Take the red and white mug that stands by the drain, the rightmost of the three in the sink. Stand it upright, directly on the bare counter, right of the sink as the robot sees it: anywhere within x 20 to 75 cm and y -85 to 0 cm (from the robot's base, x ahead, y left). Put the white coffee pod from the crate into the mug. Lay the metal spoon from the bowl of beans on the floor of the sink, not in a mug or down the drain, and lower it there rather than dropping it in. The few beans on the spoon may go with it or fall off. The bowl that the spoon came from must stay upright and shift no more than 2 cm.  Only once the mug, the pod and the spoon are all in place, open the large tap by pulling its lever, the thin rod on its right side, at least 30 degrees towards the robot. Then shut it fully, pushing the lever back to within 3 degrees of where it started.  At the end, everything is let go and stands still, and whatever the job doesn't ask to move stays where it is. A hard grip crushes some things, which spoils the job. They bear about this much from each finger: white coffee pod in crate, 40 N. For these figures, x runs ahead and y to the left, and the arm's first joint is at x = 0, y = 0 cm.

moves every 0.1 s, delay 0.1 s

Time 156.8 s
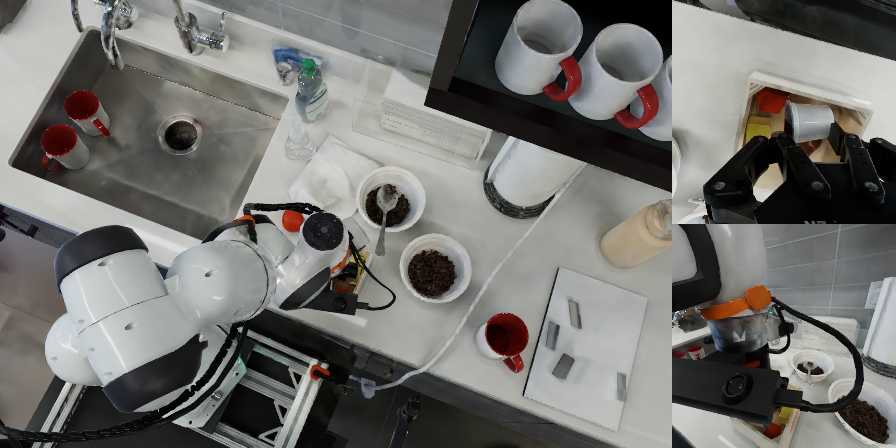C573 R493834322499600498401499516039e436683274

R512419498502501498490
R522425493
R533447489
R540467487
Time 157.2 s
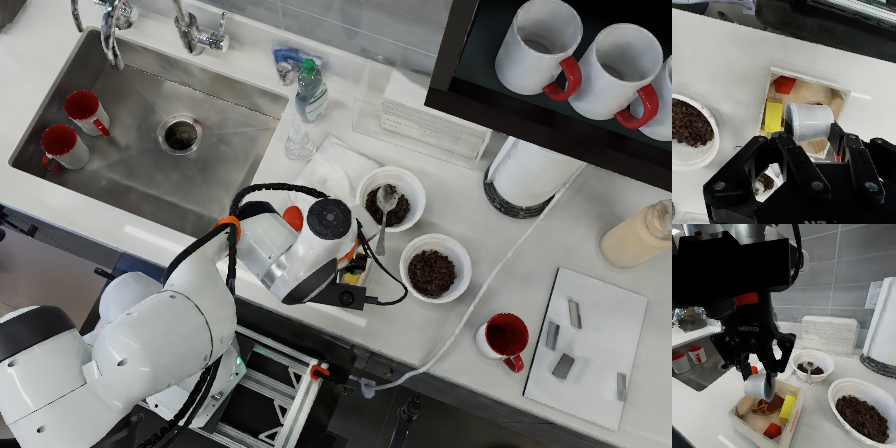C573 R497812321501600500402500518039e419687254

R544484486
R546496485499498502490
R549503484498498503490
R552507484497498503490
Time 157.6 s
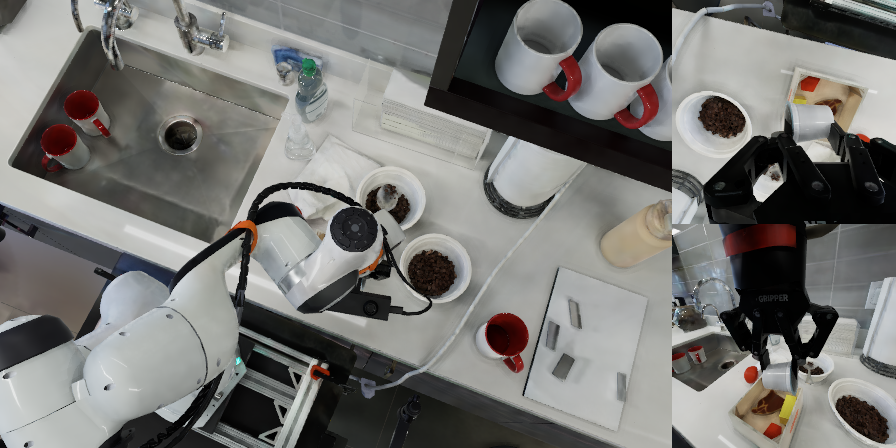C573 R509804316502600503402502518039e418688253

R541509491497498502490
R542509495497498502490
R544510498498498502490
R549509498
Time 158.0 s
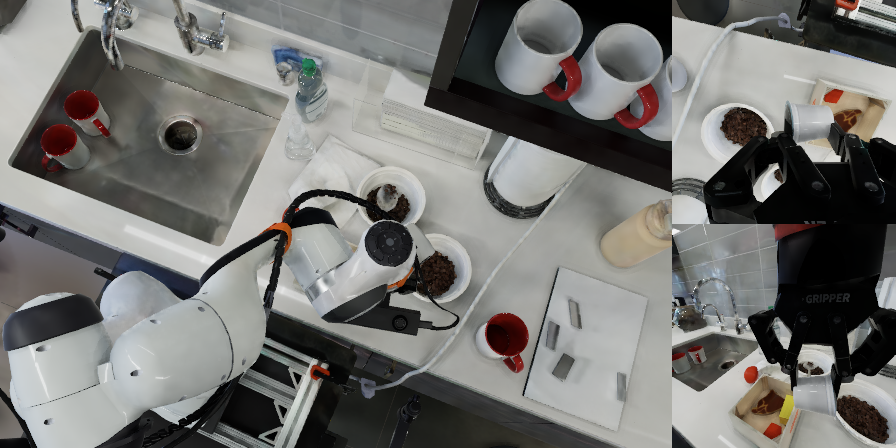C573 R520804310501600501402501518039e425685258

R541509501
R543509500
R546510500
R552510498
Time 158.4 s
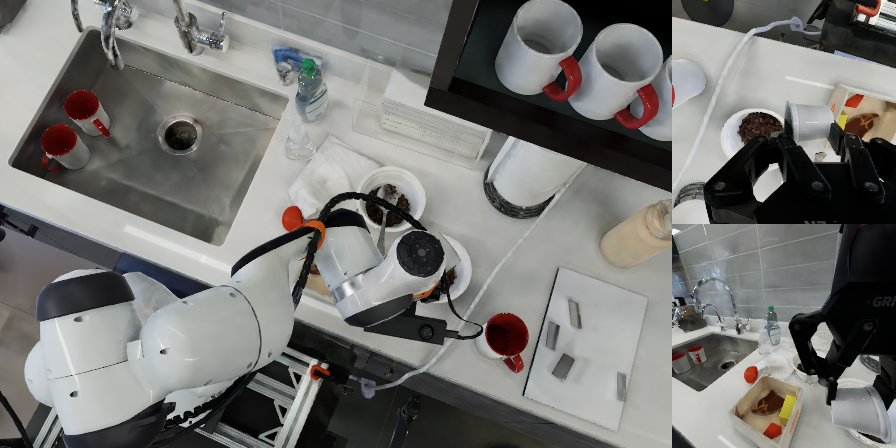C573 R530805306500600501402500518039e432684265

R543509501
R546509500
R548509500
R554509497
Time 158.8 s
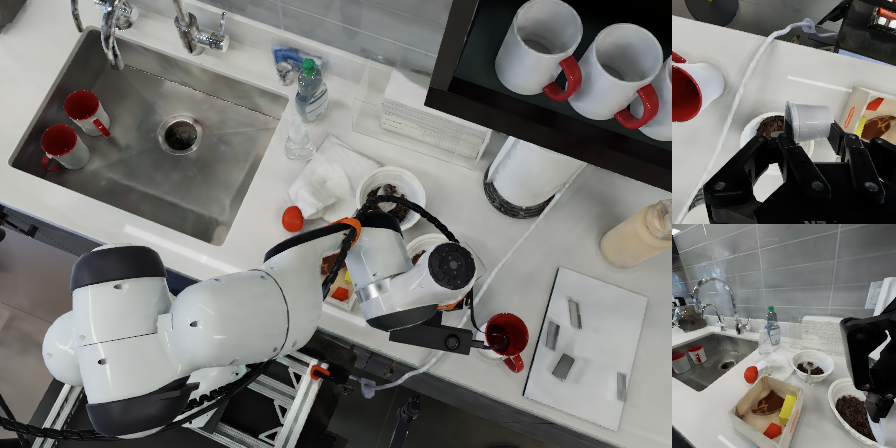C573 R540805302499600502402499518039e440683272

R546509499498498499490
R548509498497498499490
R550510499497497499490
R555509497497497499490
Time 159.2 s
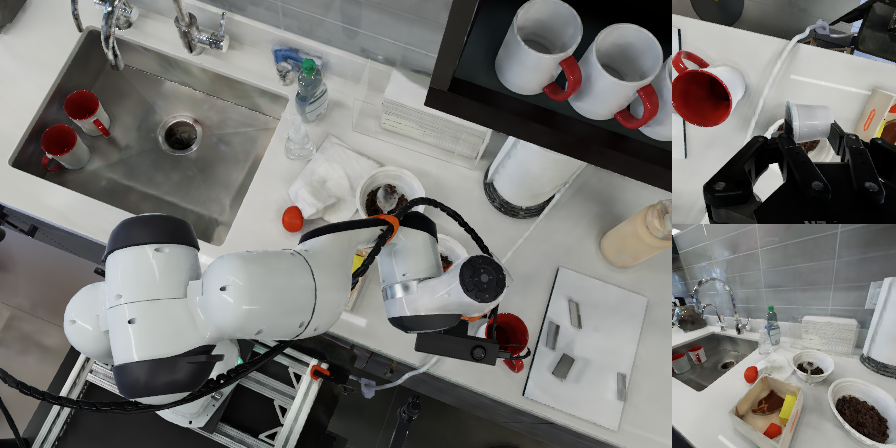C573 R551806299499600503402499519039e447684282

R545509499497497499490
R546510497496498500490
R547511496497498501490
R550510496498498501490
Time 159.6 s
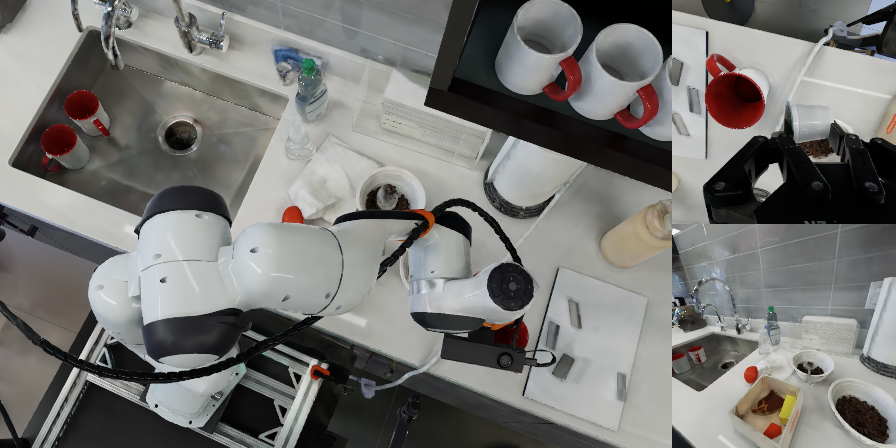C573 R562806295501600502402501519039e455686291

R543510499498497501490
R540512502498497501490
R535513506498497501490
R532513509499497501490
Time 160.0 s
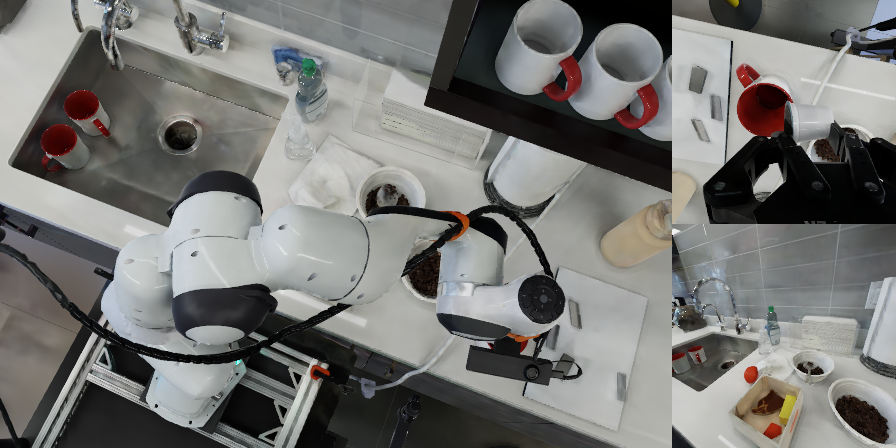C573 R572806290501600501402501519039e463690298

R529512510499497501490
R526512511500497501490
R523512512500497501490
R521512513500497501490
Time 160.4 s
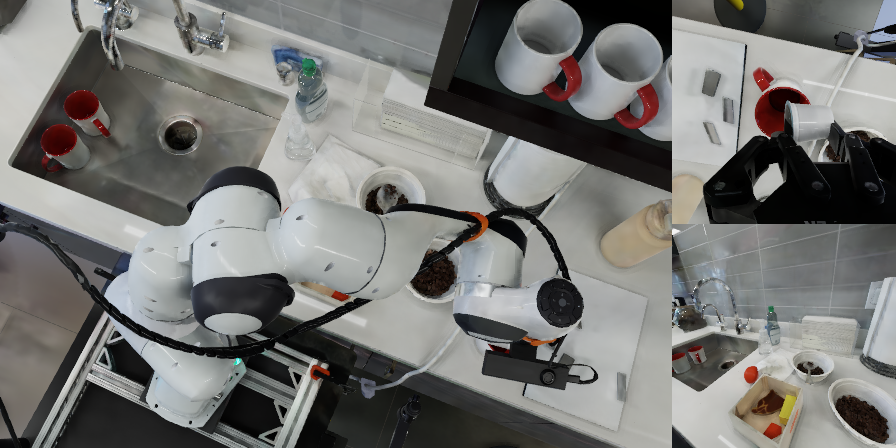C573 R578806288501600500402501519039e468693300

R519513514500497501490
R518513515500497501490
R518513515501496501490
R515513516501496501490
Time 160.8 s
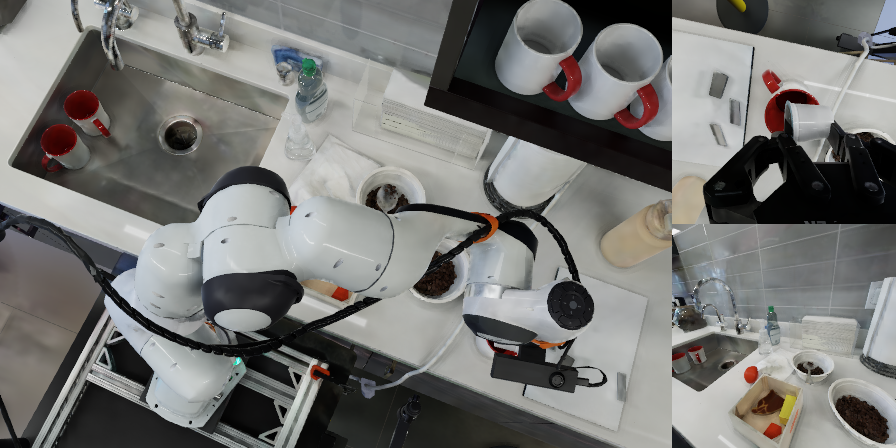C573 R581806287501600499402501520039e471695301

R512513516501497501490
R510513517501497501490
R508513519501497501490
R508513519501497501490
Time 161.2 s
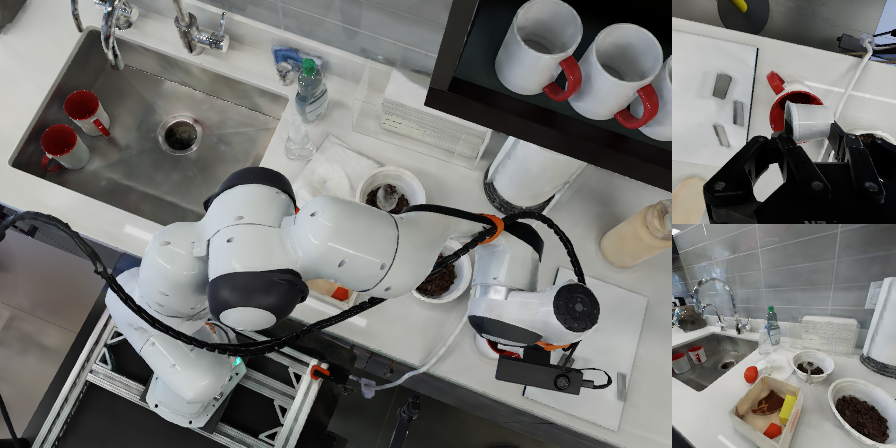C573 R583806286501600499402501519039e472696302

R508513519501497501490
R507512516
R505509509
R503505503
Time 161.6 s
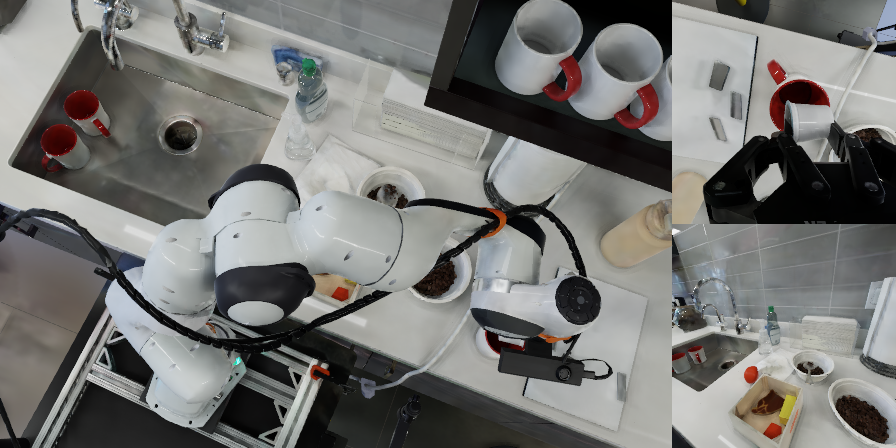C573 R584809291500600500401500517039e474698304

hold
R500497499
R499496499
R498496499
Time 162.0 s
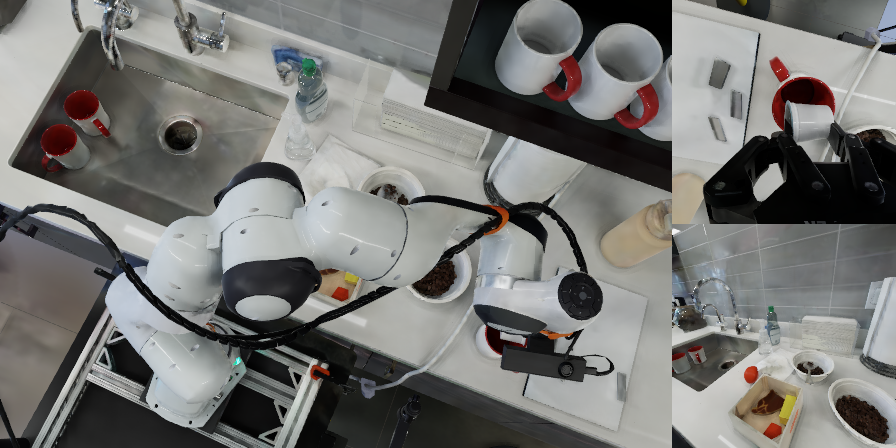C573 R585810291500600500401500516039e475699305

R497497500
R497498500
R497498501
R497498501
R497498501
R497499501
R497499500
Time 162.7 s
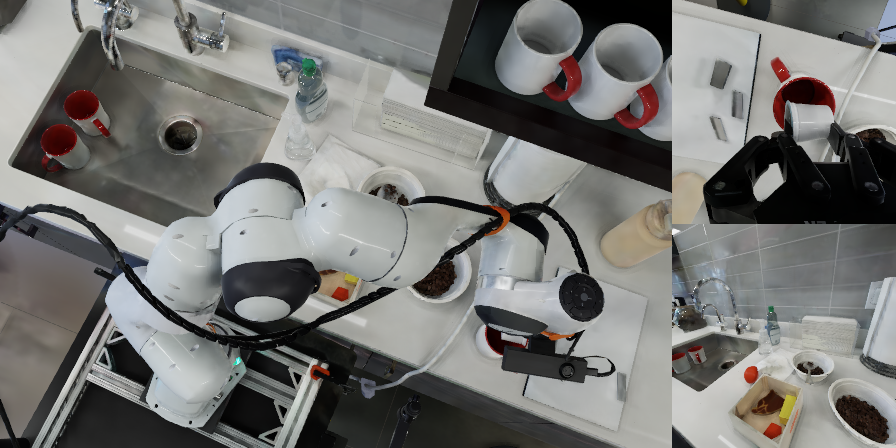C573 R585810291500600500401500517039e475699305

R497500500
R497501500
R498501500
hold
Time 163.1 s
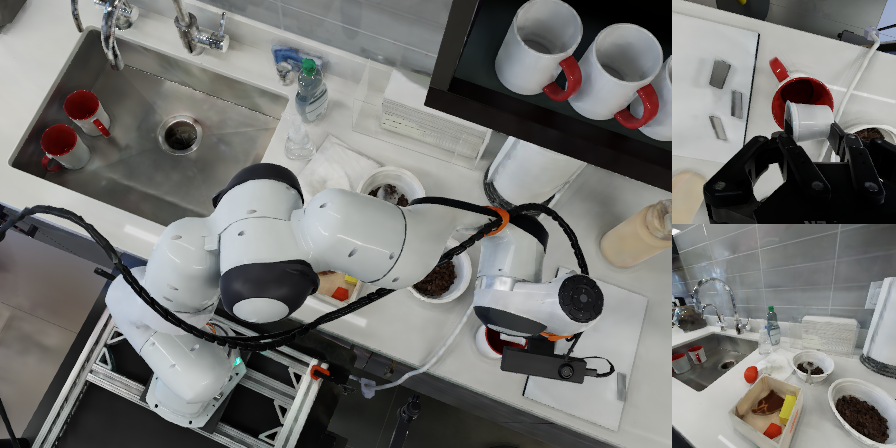C573 R585809291499600500401499517039e475699304

hold
hold
hold
hold
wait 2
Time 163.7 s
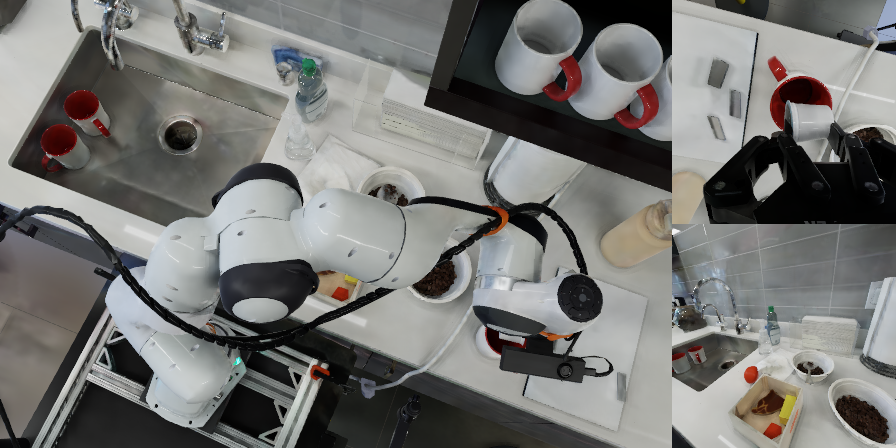C573 R584810291499600501401499517039e475699304

hold
R501510497
R501521495
R502526495
R504529496
R506528498
R507525499
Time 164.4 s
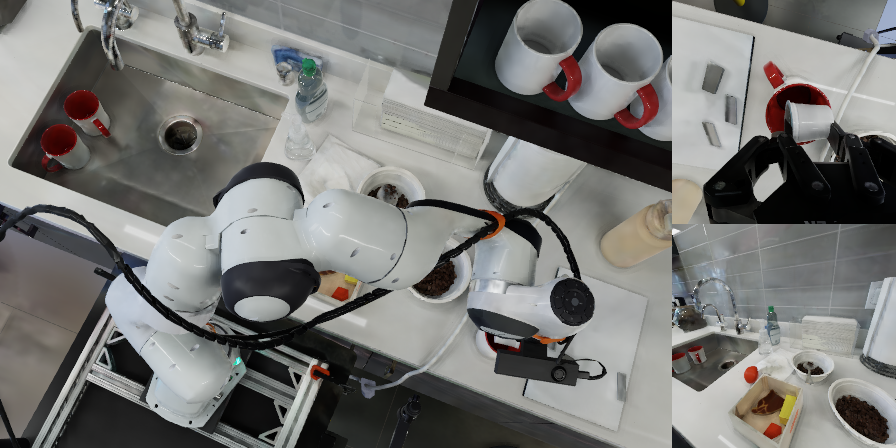C573 R583814290499600500401499516039e475699305

R508523499
R508521499
R509521499
R509522499
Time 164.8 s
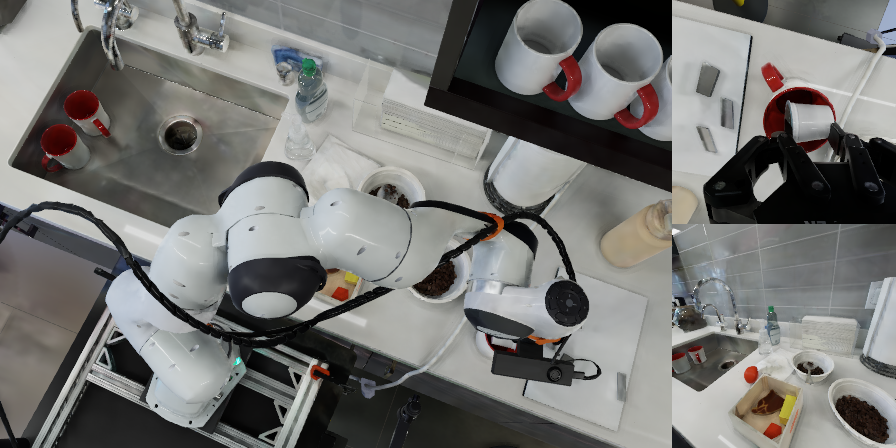C573 R583819290499600499401499516039e477701306

R508523499
R508524499
R508523499
R508518499
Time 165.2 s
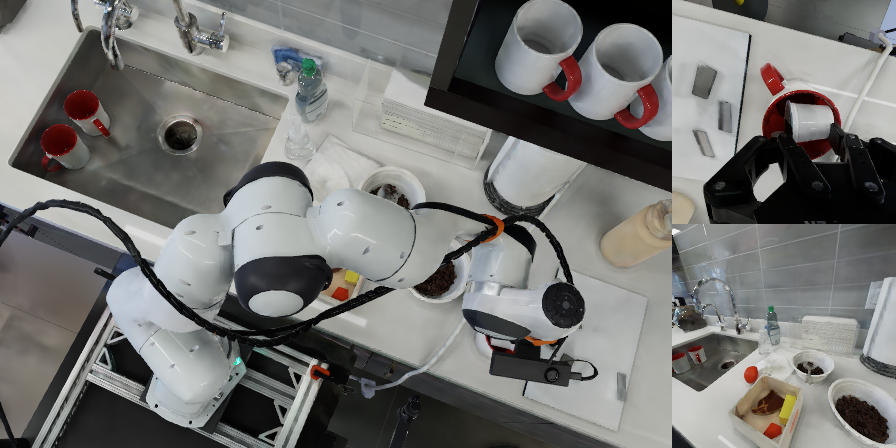C573 R583823290499600499401499516039e478702307

R507517499
R507517499
R506519500
R506521499
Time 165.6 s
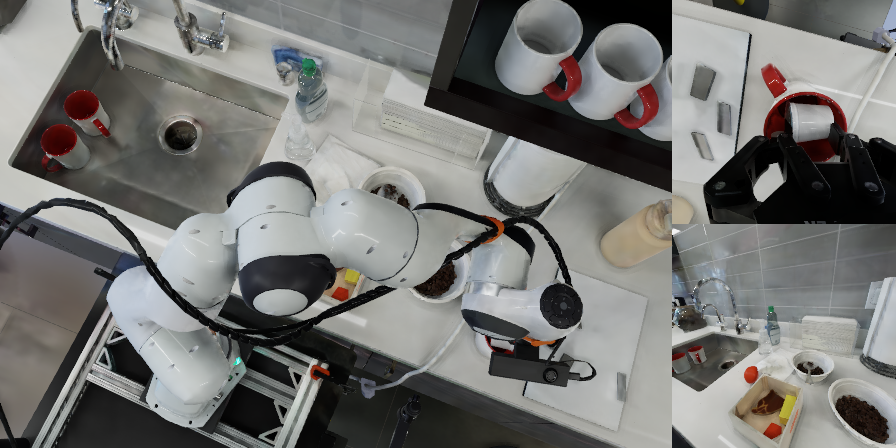C573 R583825290500600499401500516039e479703307

R506518499
R506515499
R506512499
R506511500
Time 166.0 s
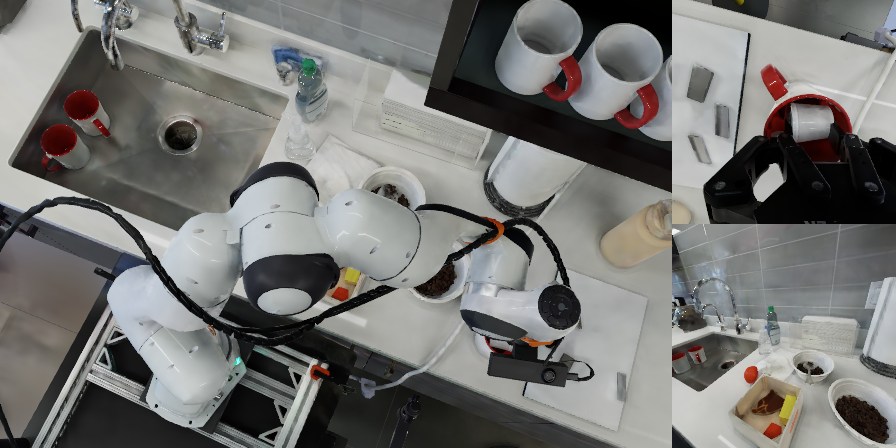C573 R583827290500600499401500516039e481705307

R506509499
R506506499
R505503500
R504500500
